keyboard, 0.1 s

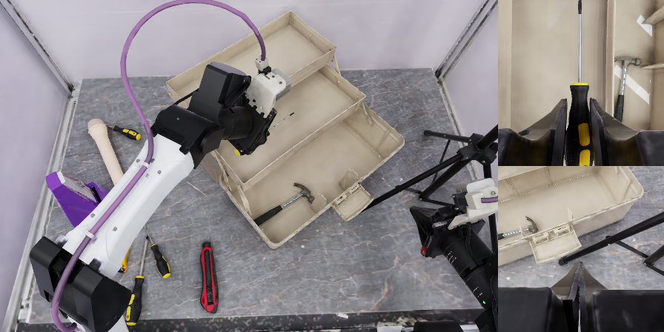R 294 596 211, -25 31 92, 96 0 27, 0. L 14 608 381, 58 66 48, 65 -2 -76, 19. Camera 842, -1 89 45, 100 1 0

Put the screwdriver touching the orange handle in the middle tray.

L> d9 f3 w10 x19
